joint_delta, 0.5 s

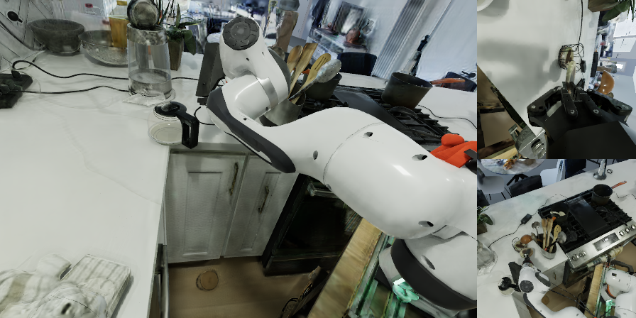R joints 88 76 -93 -113 43 133 135, 667 44 133, 42 -63 -65, 37 -53 76, 12. Camera 223 631 439, 44 -65 -62, -74 -65 17

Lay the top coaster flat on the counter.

R654422587280627721341488
